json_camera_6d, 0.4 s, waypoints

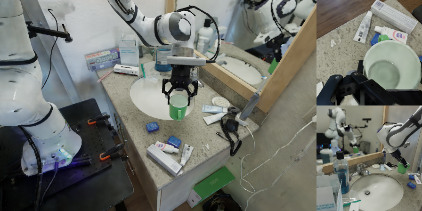R 82 -4 648, -6 99 9, -100 -7 5, 76. Camera 589, 2 -70 -71
{"arm": {"position": [0.082, -0.004, 0.648], "rotation": [-0.060, 0.090, -0.994, -0.996, -0.067, 0.054], "gripper": 0.076}}

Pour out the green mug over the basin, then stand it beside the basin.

{"arm": {"position": [0.082, -0.007, 0.648], "rotation": [-0.052, 0.090, -0.995, -0.996, -0.077, 0.045], "gripper": 0.037}}
